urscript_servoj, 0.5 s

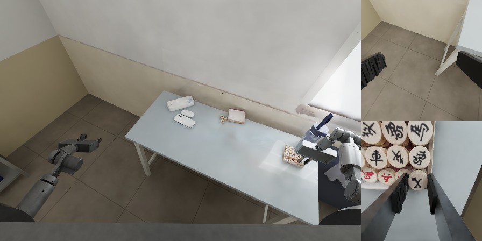R joints 117 -51 -54 -39 4 80 -9, 544 -757 42, 0 0 -100, -42 -91 0, 25. L joints 84 81 -93 -80 11 42 -17, 629 528 132, 74 -1 -68, -3 -100 -1, 96. Torso joints 239. Base. Camera 62 -2 1008, 64 -1 -77, 1 -100 1
servoj([2.0405, -0.8855, -0.9352, -0.6765, 0.0777, 1.3977, -0.1490]) # right
rq_move(187) # right
servoj([1.4646, 1.4058, -1.6158, -1.3979, 0.1984, 0.7414, -0.3053]) # left
rq_move(0) # left
set_torso([0.239])
set_base([0.000, 0.000, 0.0000])

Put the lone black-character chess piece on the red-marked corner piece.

servoj([2.0437, -0.8852, -0.9352, -0.6604, 0.0758, 1.3842, -0.1496]) # right
rq_move(200) # right
set_base([0.000, 0.000, 0.0006])
